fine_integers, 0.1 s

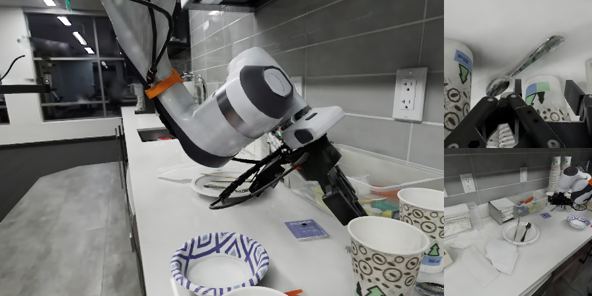R 601 -339 63, 28 -52 -81, 89 46 1, 53. Camera 142 -521 302, 63 74 -22, 76 -65 -4
60059,-33908,6280,13339,21885,-4294,5272

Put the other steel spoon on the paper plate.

60190,-34525,4394,13355,21878,-4290,5256
